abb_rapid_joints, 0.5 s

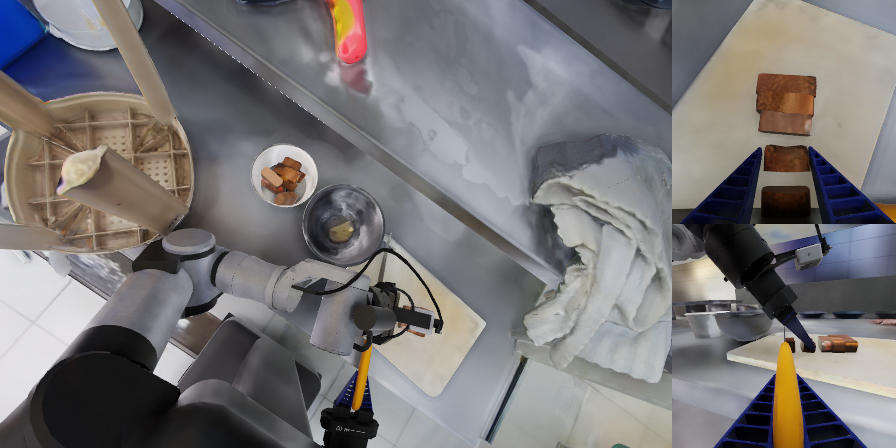R joints 39 -28 40 -91 -12 -64 -105, 151 -123 34, 92 36 16, 36 -93 0, 19. L joints -38 20 -48 -117 33 76 86, 301 -116 33, 24 -60 -77, -93 -37 0, 47. Camera 213 147 760, 24 -5 -97, 56 -81 18
T_ROB_R: MoveAbsJ [39.4,-28.3,40.0,-91.3,-12.0,-63.7,-104.7], vmax, fine, tool0;
T_ROB_R: g_MoveTo 19.0;
T_ROB_L: MoveAbsJ [-37.8,20.2,-48.4,-116.5,33.1,75.9,85.6], vmax, fine, tool0;
T_ROB_L: g_MoveTo 47.5;

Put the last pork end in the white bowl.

T_ROB_R: g_MoveTo 0.0;
T_ROB_L: MoveAbsJ [-37.4,20.5,-48.5,-116.8,33.1,75.8,85.6], vmax, fine, tool0;
T_ROB_L: g_MoveTo 37.1;
